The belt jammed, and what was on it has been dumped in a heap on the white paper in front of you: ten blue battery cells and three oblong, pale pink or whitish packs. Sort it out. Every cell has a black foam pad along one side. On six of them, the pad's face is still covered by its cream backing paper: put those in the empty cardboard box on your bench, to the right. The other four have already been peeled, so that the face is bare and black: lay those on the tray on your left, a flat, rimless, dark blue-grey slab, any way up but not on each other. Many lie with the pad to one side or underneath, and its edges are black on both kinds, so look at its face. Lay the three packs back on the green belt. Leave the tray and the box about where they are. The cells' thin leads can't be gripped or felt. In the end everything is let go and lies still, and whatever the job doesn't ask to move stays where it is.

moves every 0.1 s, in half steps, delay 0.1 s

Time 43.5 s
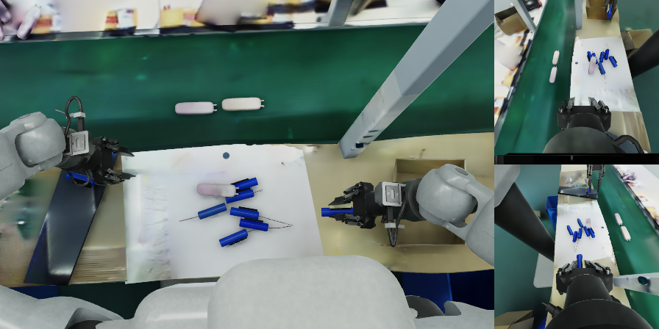C580 R549804282450587498501503600025e644697223 L441808305540591504509500400047e373677258

R638490543503508495490e482540410 L616510474488522504500
R640494535500508493490 L618512475490522506500
R638490538502506492490 L619512476491524504500
R638488538502504492490 L615512475489522503500
R639498532500504493490 L586526481493516503500e562540565
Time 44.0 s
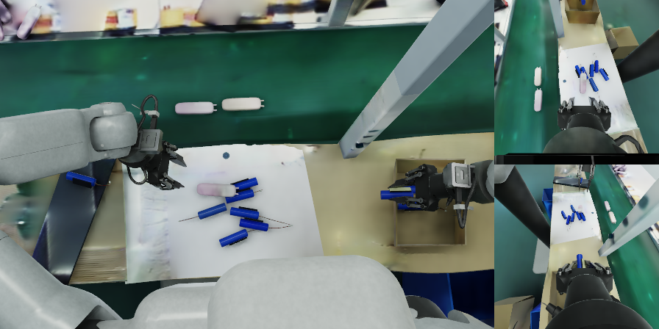C580 R581801290454589500503501600025e641705205 L470810299536593488490491401048e388678281

R643504529501504491490 L562540486496510502500e545548546
R613538518500504493490 L536548487
R579568508 L524544491
R541594494 L507526497
R522600494 L503510499
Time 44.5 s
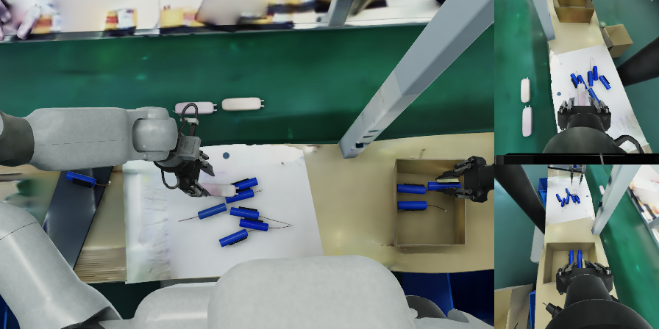C580 R606809295457590502505500600025e641704207 L482819296533593483484488402048e399687292

R513582494 L501502505
R518564497
R519546507
R519536511
R515520509500498496514
